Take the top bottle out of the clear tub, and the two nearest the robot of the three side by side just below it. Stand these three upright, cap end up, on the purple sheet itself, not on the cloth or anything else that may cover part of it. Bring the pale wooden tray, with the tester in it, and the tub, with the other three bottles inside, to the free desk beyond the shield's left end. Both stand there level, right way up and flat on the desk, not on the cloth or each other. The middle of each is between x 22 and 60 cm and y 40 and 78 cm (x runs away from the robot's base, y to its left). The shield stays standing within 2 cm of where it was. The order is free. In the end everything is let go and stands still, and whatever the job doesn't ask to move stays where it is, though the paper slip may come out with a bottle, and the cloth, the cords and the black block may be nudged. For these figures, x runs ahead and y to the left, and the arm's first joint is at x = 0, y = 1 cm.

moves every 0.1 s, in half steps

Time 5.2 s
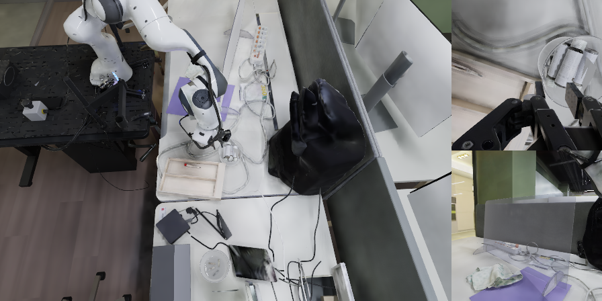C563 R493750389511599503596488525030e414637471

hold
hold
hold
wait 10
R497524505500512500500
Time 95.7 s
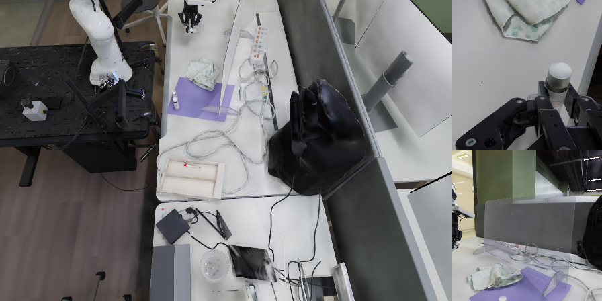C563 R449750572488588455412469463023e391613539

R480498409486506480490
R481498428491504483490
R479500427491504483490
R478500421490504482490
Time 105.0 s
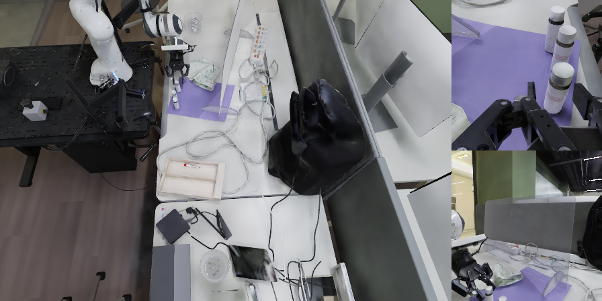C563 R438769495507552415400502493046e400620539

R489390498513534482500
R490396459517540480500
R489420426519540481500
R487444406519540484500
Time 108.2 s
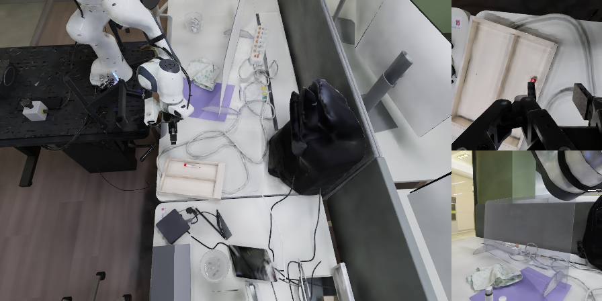C563 R445742390490595472484527595046e393612485

R534524397514528488500
R535530404516526489500
R537534415516524489500
R537536431515520490500
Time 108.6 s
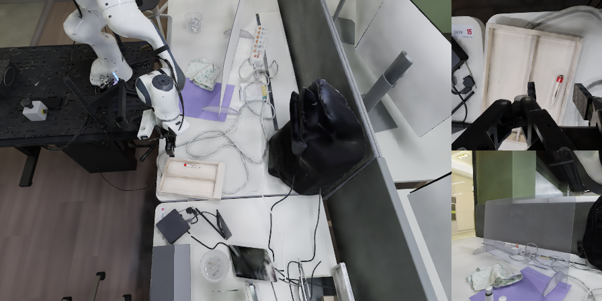C563 R446742376493597478499522598046e396617477

R536538445514516492500
R536538456511512493500
R535538465510510495500
R533538473510508495500
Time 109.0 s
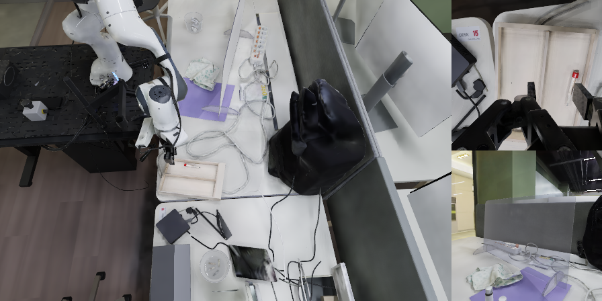C563 R447743369496598481507520598046e398621472

R530536478509506496500
R530534481509506496500
R529534483509506496500
R528534484512506496500
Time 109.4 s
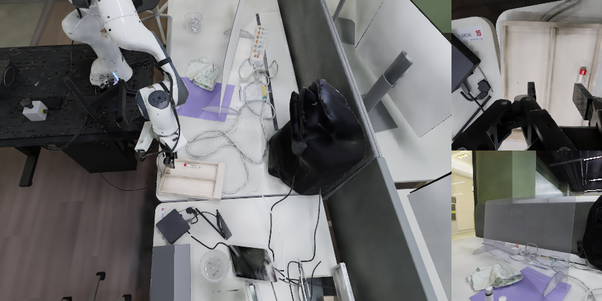C563 R448744366497598482510518598046e399623469

R526534488511504497500
R526532492509502496500
R527532498508502498500
R527530502508500498500
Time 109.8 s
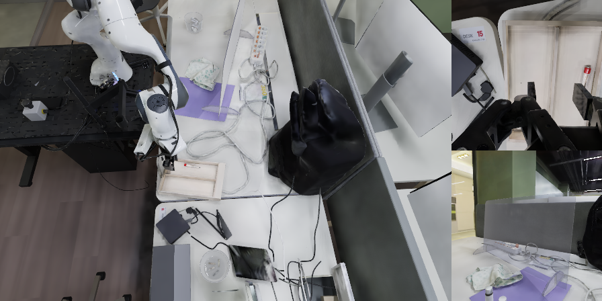C563 R448744364497599483512517598046e399625467

R527530505507500500500
R526530507507500500500
R525530506507500500500
R521526504505500499500
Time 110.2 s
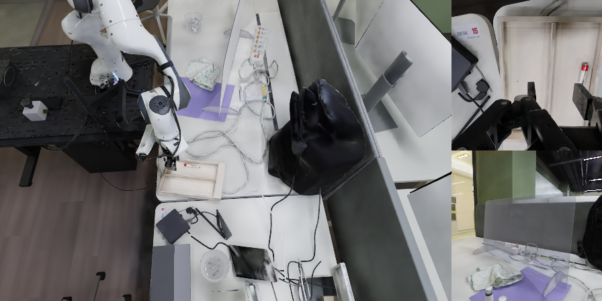C563 R450746365498599485512515598046e400626467

R514518499
R505510499
hold
R498496499
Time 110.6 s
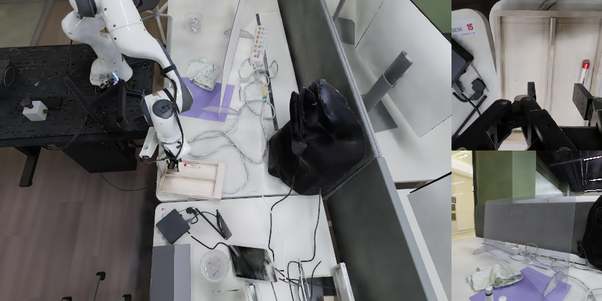C563 R451749364498599486512514598046e402628466

R497494501
R498494503
R499496506
R499496506
R499496506
R497496505
R497496505
R497496505
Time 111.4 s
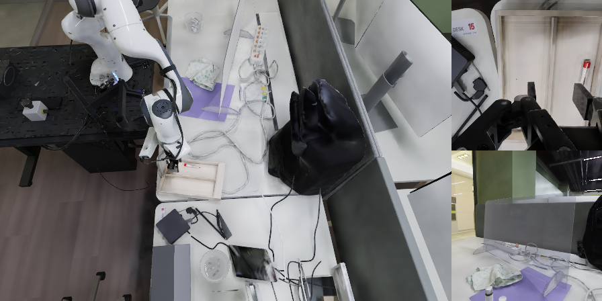C563 R451748364498599486512514598046e402628465

R497498505
R497498505
R497500505
R497502505
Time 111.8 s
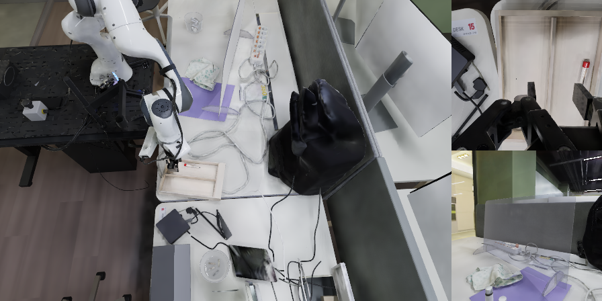C563 R451748364498599486512514598046e401628466

R498502503
hold
hold
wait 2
R518524497
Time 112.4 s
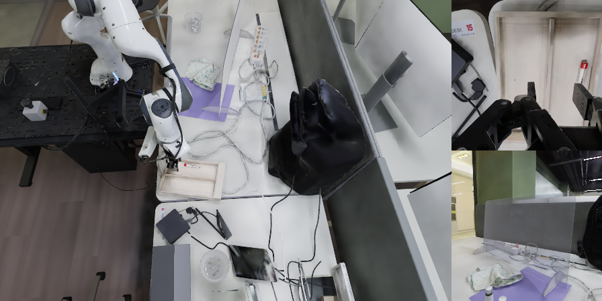C563 R451748365498599487512513598046e401628466

R536548494
R537550492
R550568483500500500500
R560578471
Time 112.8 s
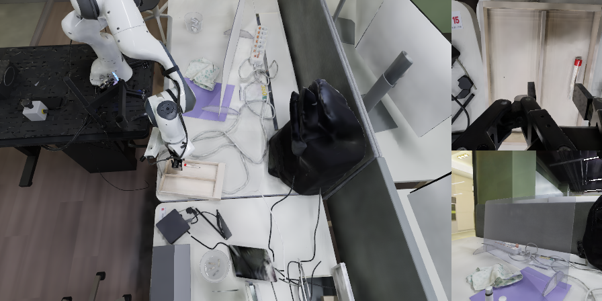C563 R455753368498599489510511599046e404631465

R570588465
R570592461
R566590460496506500500
R554574460497506498500
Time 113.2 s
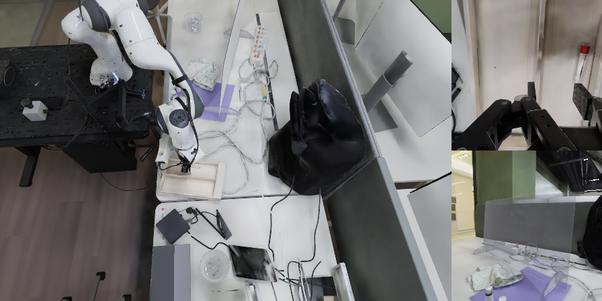C563 R462764367497599490510511599046e408639461

R541558464497506498500
R531546465497504498500
R521538469497504498500
R519536472497504498500
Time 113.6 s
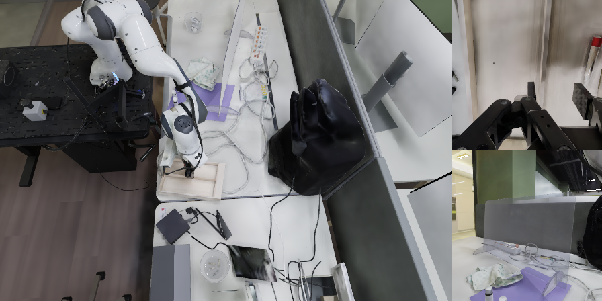C563 R465769365498599489510511599046e410645459

R516540474497504498500
R514542476497504498500
R516538477497504498500
R516538477495504497500
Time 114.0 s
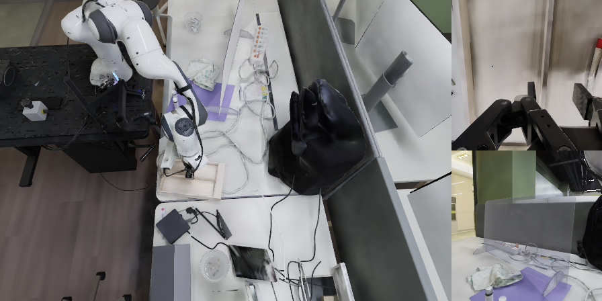C563 R465772365497599490510510599046e411647458

R517536475495504497500
R516538477495504497500
R514538476497504498500
R514536476497504498500
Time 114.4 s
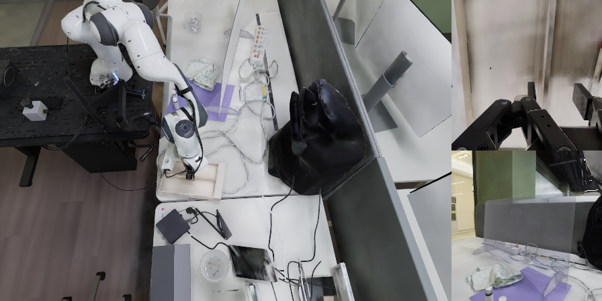C563 R465775365497599490510511599046e411649457

R516530477497504498500
R515524479495504497500
R517520480495504497500
R516518482497504498500
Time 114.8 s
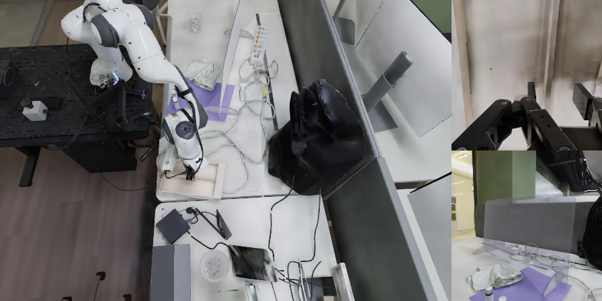C563 R465776364498599489510511599046e411650457

R513518482
R512518484
R507514488
R505508491
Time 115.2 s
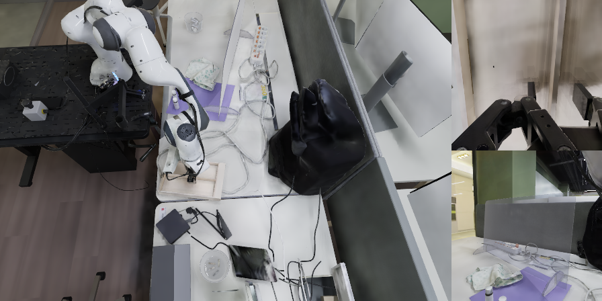C563 R466778362498599488512512599046e412653456

R503502495
hold
R499496502
R498496503
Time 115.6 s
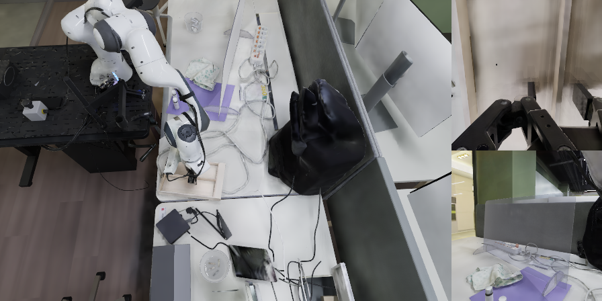C563 R467779361498599488512512599046e412654455

R497498505
R497498505
R497498505
R497498505
R497498505
R497498505
R497498505
R497498505
R497498505
R497498505
R497498505
R497498505
R498496503
R498496503
R499496502
hold
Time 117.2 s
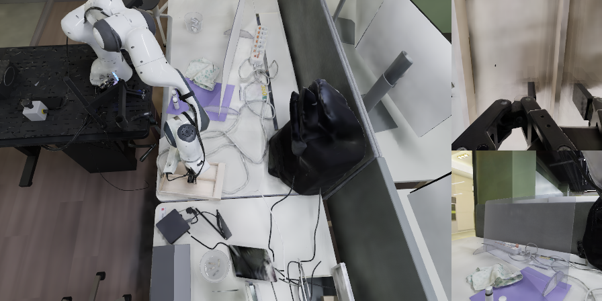C563 R467778362498599488512512599046e412654456

hold
hold
hold
hold
R500500500500500500460
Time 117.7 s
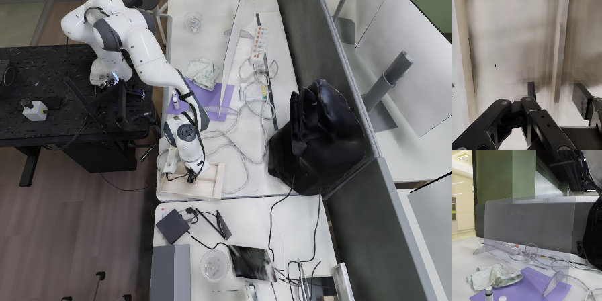C563 R467778362498599488512512599044e412653456

R500500500500500500460
R500500500500500500460
R500500500500500500468
R500500500500500500479
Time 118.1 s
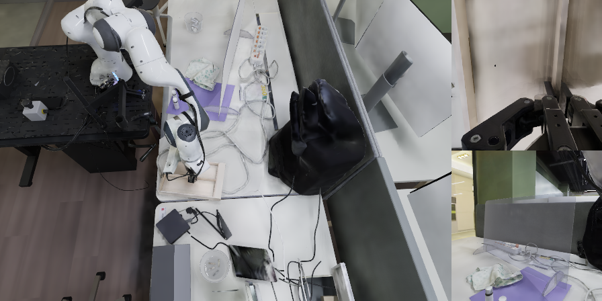C563 R467778362498599488512512599008e412653456

R500500500500500500489
R500500500500500500495
R500500500500500500495
R500500500500500500495
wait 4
R497466505504500500495
R497430510510500499495
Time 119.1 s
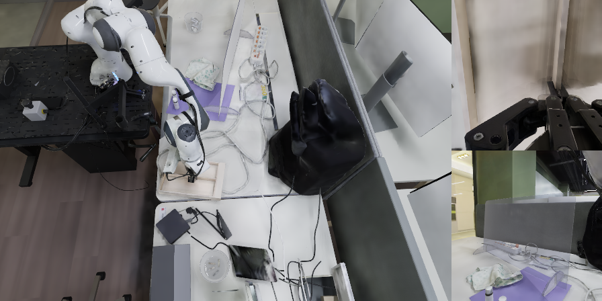C563 R467777362498599489512511599005e412652456

R489390530515500498495
R480362549521498496495
R469380570516498496495
R463412585512498496495
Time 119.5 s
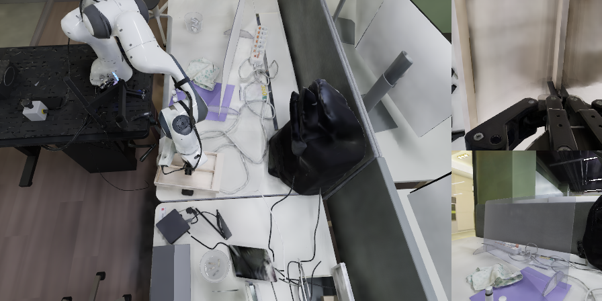C563 R465760368498600497513503599005e408641459

R461444596509498496495
R466472580505496499495
R466480580
R468480576
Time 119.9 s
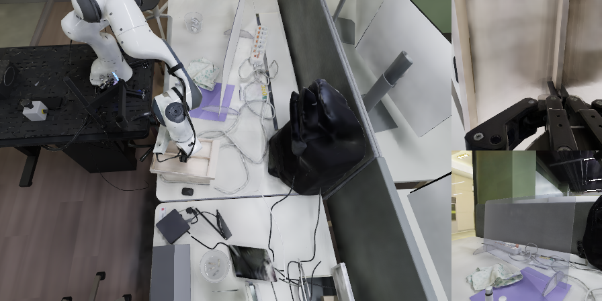C563 R460756381498600503512498599005e403630465

R465478581495496497495
R471478564493498496495
R470476566493498496495
R470476568492498498495
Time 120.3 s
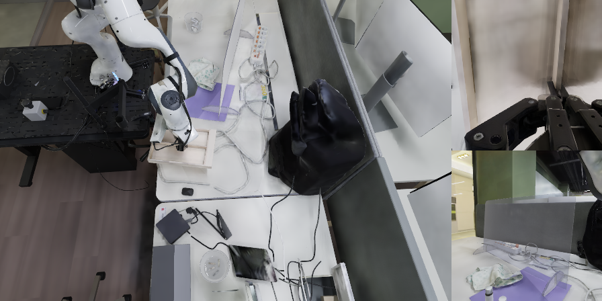C563 R456754393499600504511497599005e399622471

R468476576492498498495
R475478560491500499495
R476476563491500499495
R476476563491502499495
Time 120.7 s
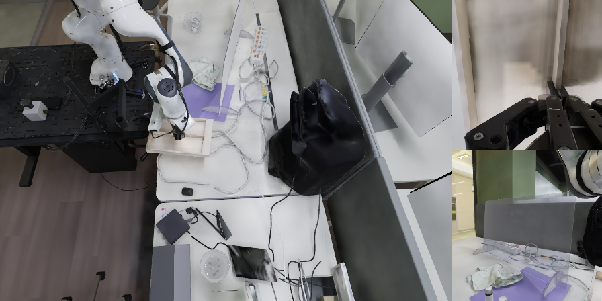C563 R453753406499600505509496599005e395616478

R476476570491502499495
R480478553489502498495
R485480556489500498495
R486480562489500498495
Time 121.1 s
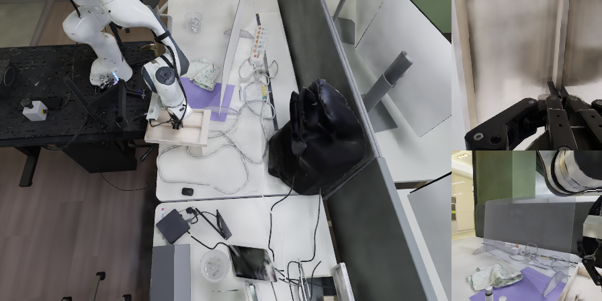C563 R449752418499600505509496600005e390611484

R486482569489500498495
R491482553489502498495
R494482557490502497495
R497482559490502497495
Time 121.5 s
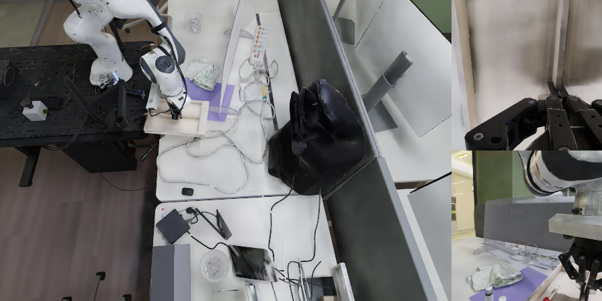C563 R447751430498600504508496600005e386607489

R498482569490502497495
R503482553490502497495
R505482557491502495495
R504482559491502495495
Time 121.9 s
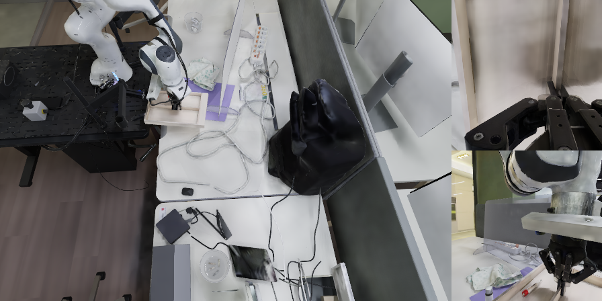C563 R446751442497600504508496600005e381605493

R504482568491500495495
R506482553490500494495
R507482558490502494495
R508482561490502494495
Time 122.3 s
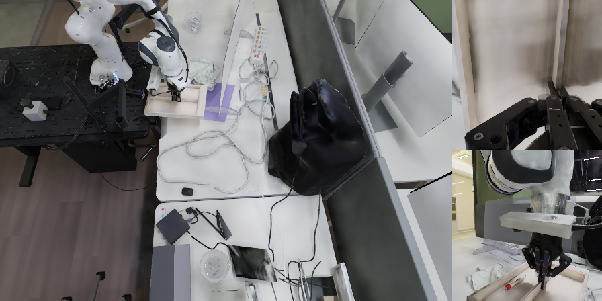C563 R444751454497600503507497600005e377603497

R509482571492502493495
R512482554492502493495
R512482557492502493495
R515482560492502493495
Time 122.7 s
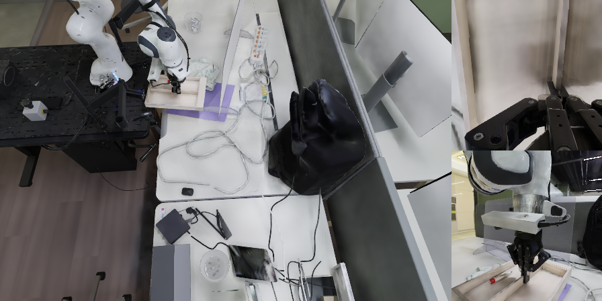C563 R443751466496600503507497600005e373601501

R516482570492502493495
R517484557492502493495
R518484560494502491495
R518484562494502491495
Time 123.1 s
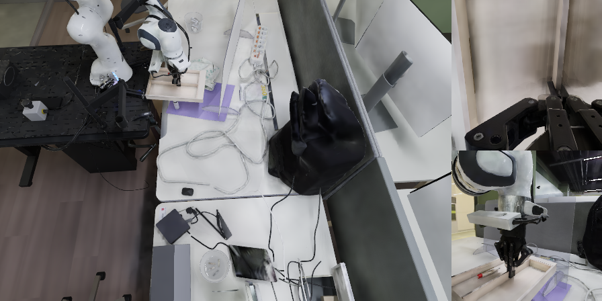C563 R442751478496600503506497600005e370600504

R519484572494502491495
R520482559494502491495
R523482563494502491495
R525482567495502490495
